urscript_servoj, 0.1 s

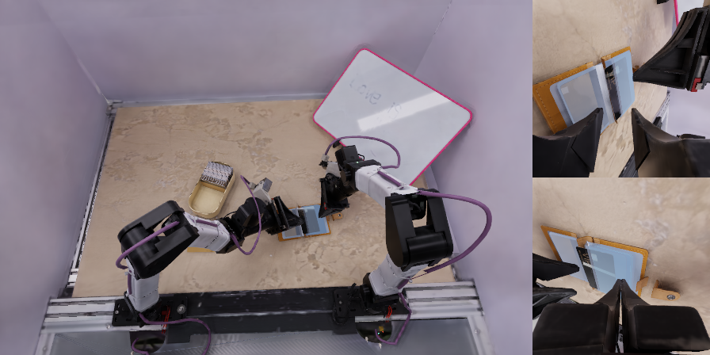R joints 8 97 55 -38 -23 6, 263 -198 28, 7 40 -91, 7 -92 -39, 0. L joints -55 113 44 42 6 -66, 235 -113 35, 42 -79 -46, -9 -54 84, 38. Camera -86 -27 938, 47 0 -88, -4 -100 -2
servoj([0.1450, 1.6996, 0.9572, -0.6708, -0.3979, 0.1108]) # right
rq_move(255) # right
servoj([-0.9535, 1.9772, 0.7749, 0.7344, 0.1092, -1.1537]) # left
rq_move(145) # left

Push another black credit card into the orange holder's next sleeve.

servoj([0.1516, 1.7059, 0.9574, -0.6737, -0.3794, 0.1023]) # right
servoj([-0.9773, 1.9218, 0.8171, 0.6548, 0.0702, -0.5362]) # left
rq_move(141) # left
